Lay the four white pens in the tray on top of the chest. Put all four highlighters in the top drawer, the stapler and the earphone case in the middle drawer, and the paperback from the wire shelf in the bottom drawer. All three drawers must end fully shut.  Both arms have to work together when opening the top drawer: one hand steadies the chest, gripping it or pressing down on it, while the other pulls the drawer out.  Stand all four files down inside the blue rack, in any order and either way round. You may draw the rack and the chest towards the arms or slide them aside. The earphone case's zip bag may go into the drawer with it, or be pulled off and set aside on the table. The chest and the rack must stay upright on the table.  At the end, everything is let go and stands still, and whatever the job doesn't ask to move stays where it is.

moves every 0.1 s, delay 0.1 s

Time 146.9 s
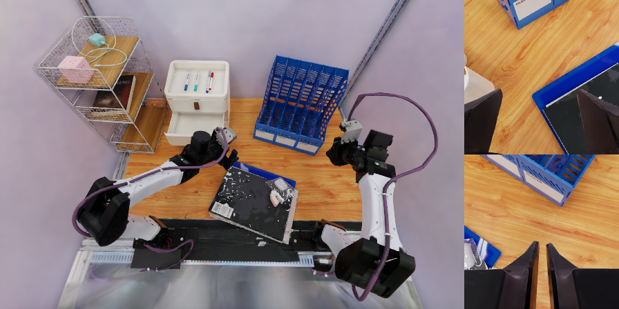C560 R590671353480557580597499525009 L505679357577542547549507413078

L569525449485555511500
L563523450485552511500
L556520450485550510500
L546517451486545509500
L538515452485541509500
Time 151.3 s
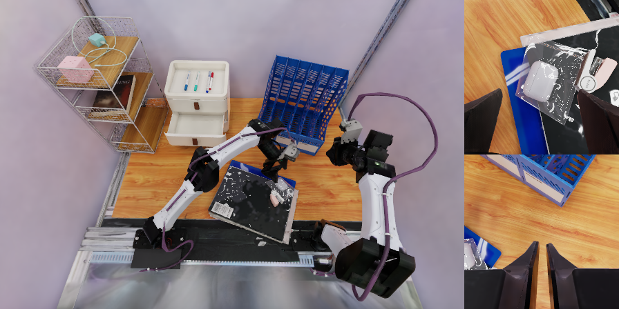C560 R590671353480557580597499525009 L550695338563555445443484420078

L519528493498502490495
L516524489496503490500
L514510488497503490500
L511507487497503493500
L506508486497503496500
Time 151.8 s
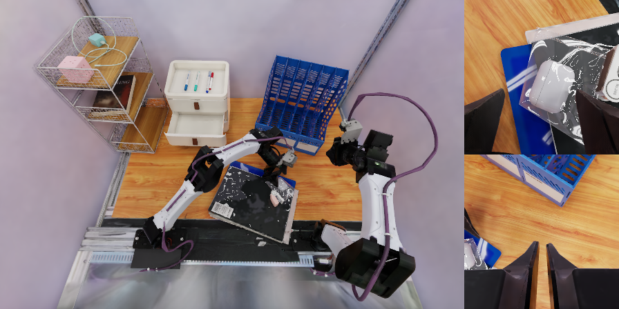C560 R590671353480557580597499525009 L553707337565551444442485420073

L503507486497502497500
L502505487497502498500
L501502488497502498500
L501496491499502498500
L501496491499502498500
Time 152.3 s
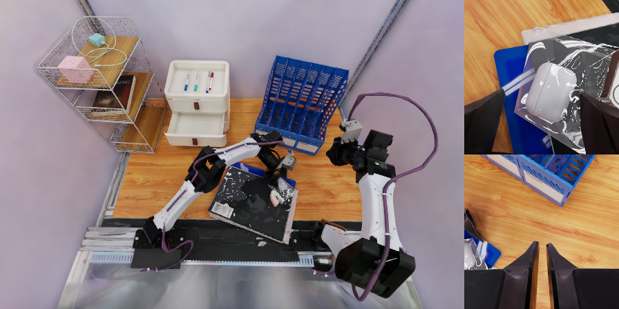C560 R590671353480557580597499525009 L553711336566549443442484420073

L501496491499502498460
L500496491499502498460
L500496493500502499460
L500497495501501500460
L500497496501501500460
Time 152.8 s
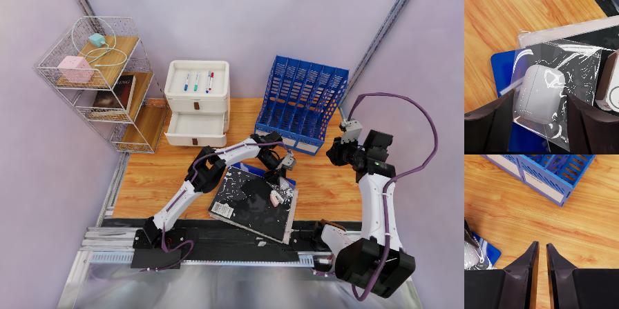C560 R590671353480557580597499525009 L554711335566547441441484421047

L500497496501501500460
L497488496499501502490
L494479498498501504490
L497467504500500502490
L504456511502500498490
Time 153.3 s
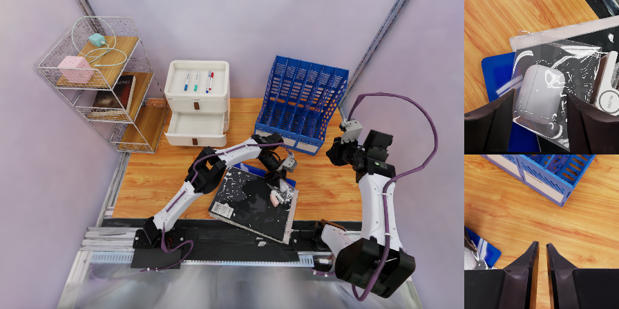C560 R590671353480557580597499525009 L553708332563548439440481422047

L505466512502499496490
L502479510
L497497506
L497499506
L499499507
